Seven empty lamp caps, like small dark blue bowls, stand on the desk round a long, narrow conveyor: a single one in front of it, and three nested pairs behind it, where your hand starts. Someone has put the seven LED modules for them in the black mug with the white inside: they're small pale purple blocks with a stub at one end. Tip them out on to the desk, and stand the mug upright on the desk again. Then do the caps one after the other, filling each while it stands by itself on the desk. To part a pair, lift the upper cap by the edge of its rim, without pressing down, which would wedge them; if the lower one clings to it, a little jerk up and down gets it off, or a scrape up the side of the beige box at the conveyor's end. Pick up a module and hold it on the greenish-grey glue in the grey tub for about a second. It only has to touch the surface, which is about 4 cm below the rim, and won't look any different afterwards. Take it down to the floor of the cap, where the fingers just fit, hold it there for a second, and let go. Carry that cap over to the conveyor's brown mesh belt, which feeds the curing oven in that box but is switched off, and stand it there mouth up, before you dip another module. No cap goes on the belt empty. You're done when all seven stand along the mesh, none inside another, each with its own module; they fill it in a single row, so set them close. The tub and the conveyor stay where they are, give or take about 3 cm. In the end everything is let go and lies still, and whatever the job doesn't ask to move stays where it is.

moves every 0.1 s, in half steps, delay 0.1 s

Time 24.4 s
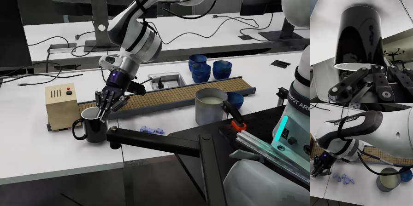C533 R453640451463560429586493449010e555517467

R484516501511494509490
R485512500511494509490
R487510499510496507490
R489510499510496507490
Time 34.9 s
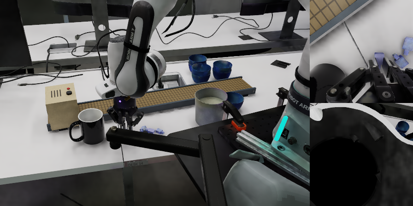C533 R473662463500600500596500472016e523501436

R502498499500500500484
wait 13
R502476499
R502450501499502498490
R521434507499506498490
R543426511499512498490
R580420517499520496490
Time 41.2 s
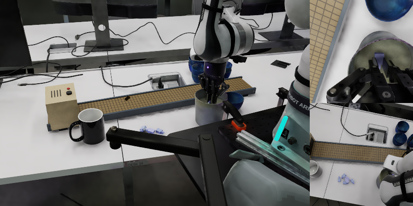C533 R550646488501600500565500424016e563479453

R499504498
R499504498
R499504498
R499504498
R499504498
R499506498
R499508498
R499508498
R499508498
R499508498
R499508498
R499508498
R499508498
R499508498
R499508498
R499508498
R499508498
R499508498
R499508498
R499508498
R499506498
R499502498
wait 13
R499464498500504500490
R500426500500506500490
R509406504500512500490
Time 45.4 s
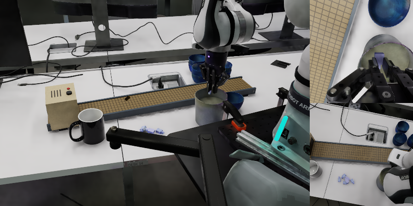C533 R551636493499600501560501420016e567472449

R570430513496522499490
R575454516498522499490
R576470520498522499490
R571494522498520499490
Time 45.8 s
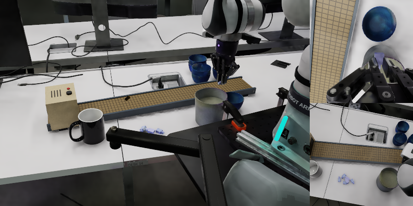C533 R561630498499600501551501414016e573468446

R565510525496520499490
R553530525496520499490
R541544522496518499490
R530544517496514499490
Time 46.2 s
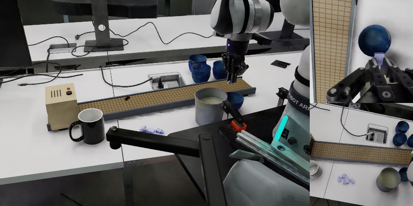C533 R571633502499600501542501409016e578470449

R518540512498512499490
R510532512499512498490
R505524509501510498490
R505518509502510499490
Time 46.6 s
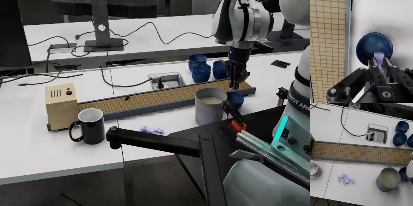C533 R573641503499600499537499407016e579476455

R504512507502510499490
R504508507502510499490
R504506507502510499490
R502504506502510499490
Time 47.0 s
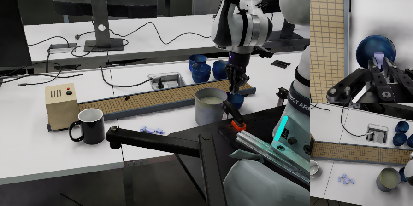C533 R574645504499600499535499406016e578480458

R502502506502510499490
R499496504502508499490
R499490504502506499490
R499486504502506499490
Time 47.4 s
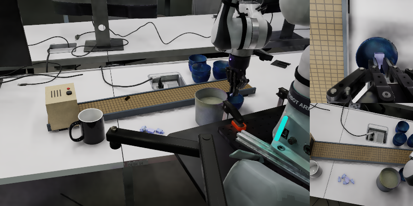C533 R575647504500600499533499406016e578482459

R499484504502506499490
R499484504502506499490
R499484502
R500484500
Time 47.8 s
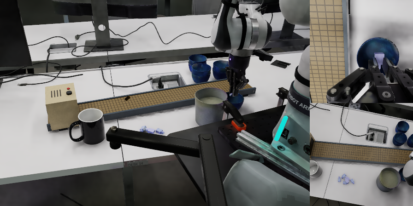C533 R575647504500600500531500405016e578482459

R499486498
R499488496
R500490494
R499494490
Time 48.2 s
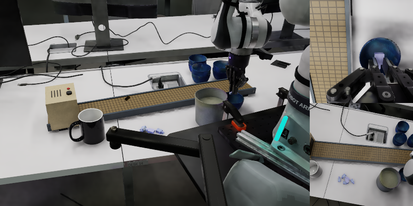C533 R574646506499600501530501405016e578482459

R501496487
R499498490
R500500494
hold
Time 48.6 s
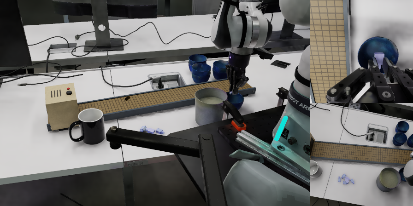C533 R574645505499600501530501405016e578481458

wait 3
R502528501
R501548502
R498566501
R500562506
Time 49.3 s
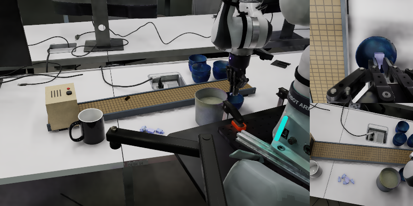C533 R574647503500600499531499405016e578481459

R497566513
R497562519
R498558521
R496556522
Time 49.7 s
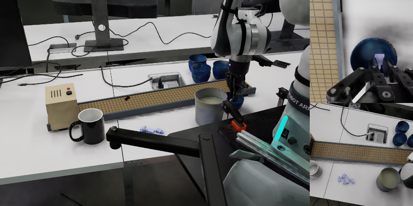C533 R575652502500600498531498405016e578486462

R495552520
R497548519
R497546518
R497544518
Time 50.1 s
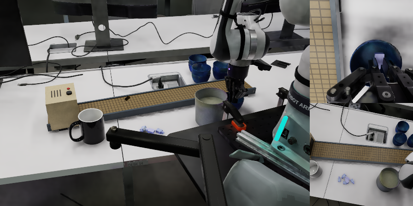C533 R575656502500600498531498405016e578490464

R495542518
R495536518
R495532518
R496526516
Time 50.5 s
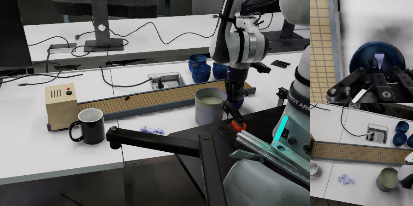C533 R575659502500600498531498405016e577492465

R496524516
R496524516
R496524516
R495522512
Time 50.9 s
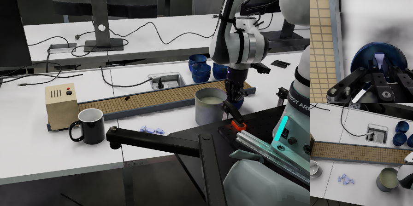C533 R575660503500600499531499405016e577493465

R496518507
R497510505
R497506503
R498506501
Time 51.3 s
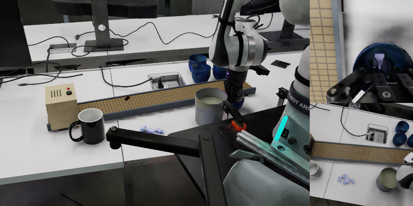C533 R575661504500600500531500405016e577495466

R498506501
R498506501
R498506501
R498506501
R498506501
R498506501
R498506501
R498506501
R498504501
R498502499
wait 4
R499502498498500501514
R499502498498500501509
R499502498498500501509
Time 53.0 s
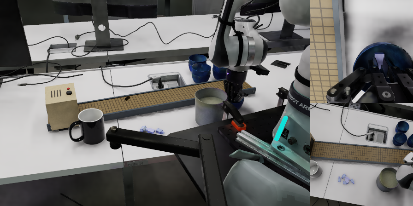C533 R574661504500600500531500405019e577495466

hold
R501500496
R501500496
R501500496
R501500496
R501500496
R501500496
R501500496
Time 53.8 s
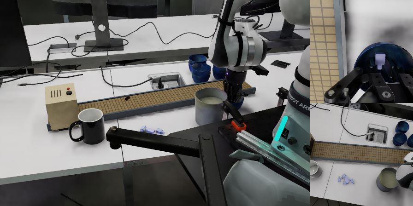C533 R574662505500600500531500405025e577495466

R501458496
R501416496
R502398493502500499500
R505386488504500501500
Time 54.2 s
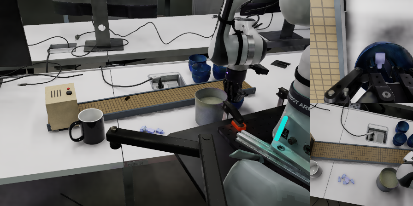C533 R574660505500600500531500405025e578493465

R512388470509500502500
R517396451511500503500
R521414442514500504500
R523428442516498504500
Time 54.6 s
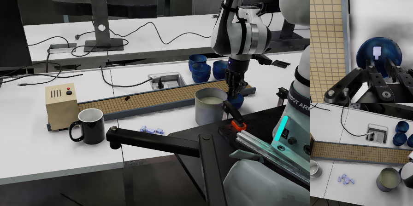C533 R574649504498600503530503405025e580485461

R523448448515496502500
R522464454513496501500
R517488464515496502500
R515502471515496502500
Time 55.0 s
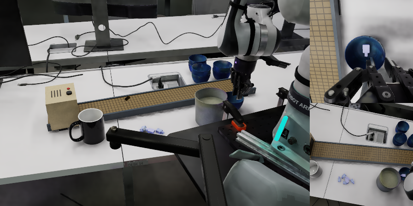C533 R576646498497600507528508404025e584481459

R511506480513494501500
R511514488511494501500
R507514496510494499500
R507512502510496499500
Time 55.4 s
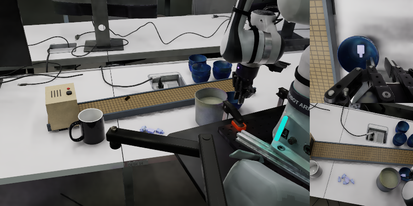C533 R577649494495599511528512405025e587484461

R506510507508496500500
R505510511508494500500
R508508512508494498500
R508508514508496498500
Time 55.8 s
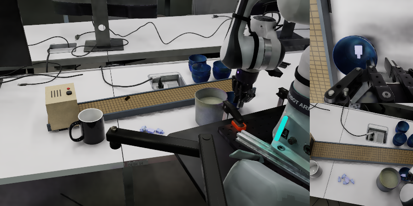C533 R577652493494599513528514405025e588488463

R510508512508496498500
R510502512508496498500
R509496510508496498500
R509490510508494498500
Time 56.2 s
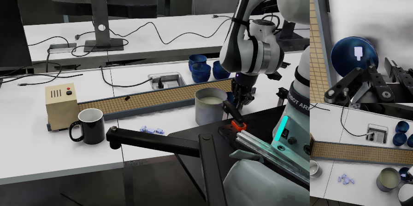C533 R577655494494599513528514405025e588491465

R511486509508494498500
R511484509508494498500
R511484509506496498500
R510486506504496499500
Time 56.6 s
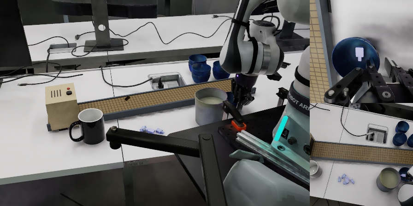C533 R577655495494599515529516405025e588492465

R506488500
R504490499
R501490496
R501492496
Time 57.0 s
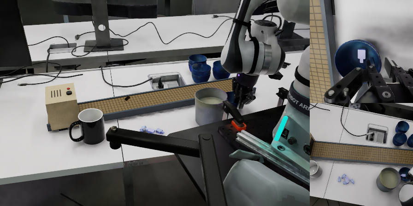C533 R578655496494598516530517406025e589492465

R500492494
R501492496
R499494498
hold
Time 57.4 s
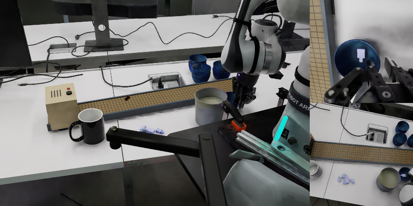C533 R578654495494598516530517406025e589491465

hold
hold
hold
hold
R499502498499500498475
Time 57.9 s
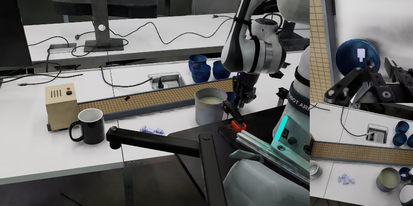C533 R578653495494598516530517406025e589491465

R499502498499500498475
R499502498499500498477
R500502500499500498488
hold
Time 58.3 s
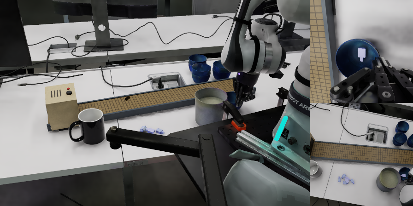C533 R578653495494598516530517406004e589491465

hold
hold
hold
hold
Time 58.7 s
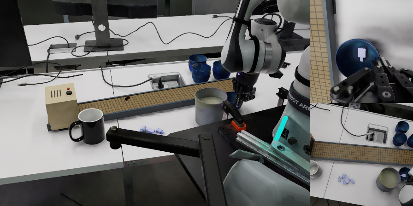C533 R578653495495598516531517407004e588491465

hold
hold
R500454500
R498408501
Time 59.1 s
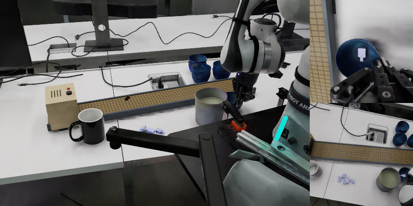C533 R578653495495599516531517406004e588491465

R489362499
R480330495
R479362491
R467362485
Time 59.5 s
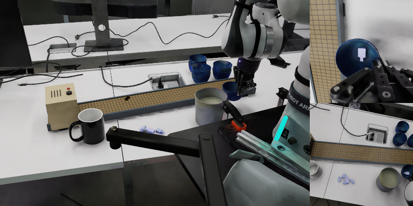C533 R577639497495599516530517406003e586477456

R459366480
R440368480
R429366483
R412374483
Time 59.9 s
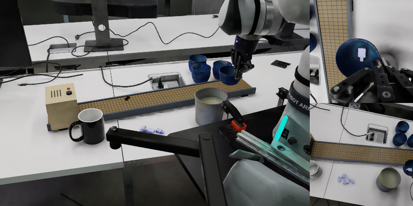C533 R572624496495599515530516406003e583463442

R404386484
R404408484
R406430485
R413446487
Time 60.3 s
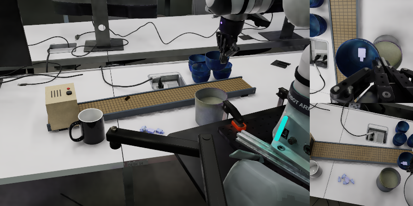C533 R557608494495599515530516406003e576453424

R446466492
R446474499
R438478503
R423476505
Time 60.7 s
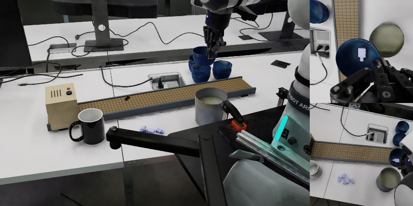C533 R544602491495599515530516406003e575451417

R432480509
R426482511
R422486512
R412490512
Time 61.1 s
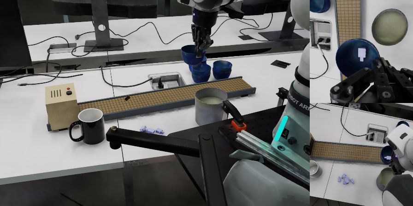C533 R533600490495599515530516406003e573451416

R427494512
R420502512
R415508514
R404514513
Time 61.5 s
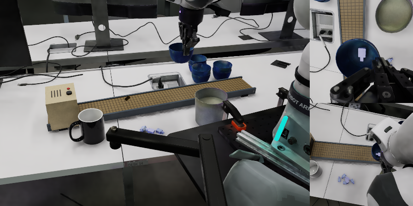C533 R522598489495599516529517406003e570451415

R419514515
R415518516
R413520516
R402522515
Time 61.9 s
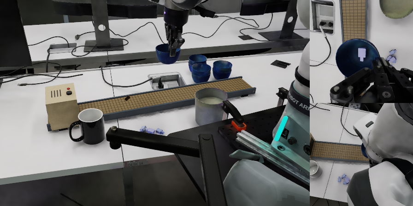C533 R511598488495599516529517406003e565453417

R417522515
R415526514
R411530515
R402532515
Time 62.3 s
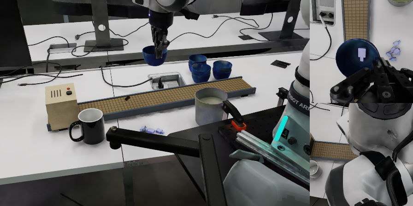C533 R501600487495599516529517406003e561455419

R417528515
R415532514
R411536515
R402540513
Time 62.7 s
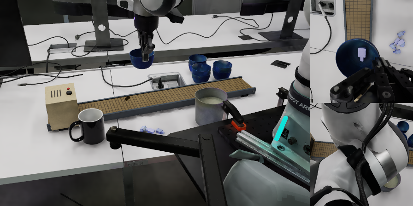C533 R488602486495599516529516406003e554459422

R417536515
R415544514
R413548514
R404552515
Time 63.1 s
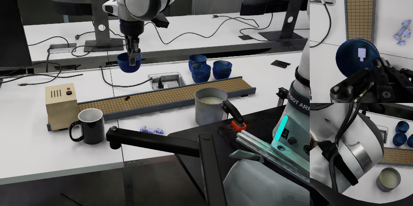C533 R477606485495599516529516406003e547464424

R419546515
R419554515
R417562515
R411568515
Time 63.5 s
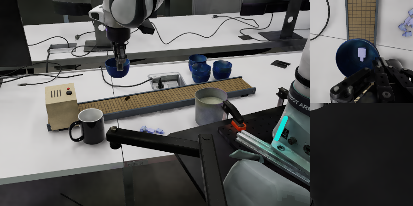C533 R467611485495599515530516406003e540470425

R427560514
R429568514
R432576515
R434578517
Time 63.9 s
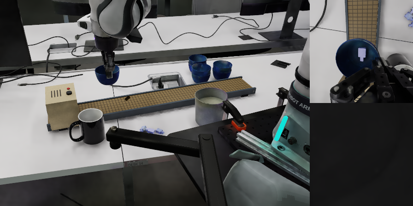C533 R457618484495599515530516406003e533477427

R438590516
R444596516
R453594517
R462588519
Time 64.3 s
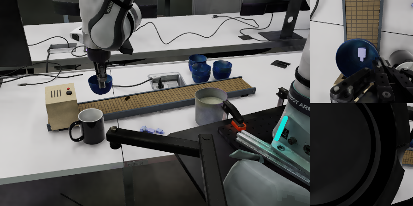C533 R451628483496599515530515406003e527486429

R471578521
R475568522
R477558521505498505496
R478550519505498505496
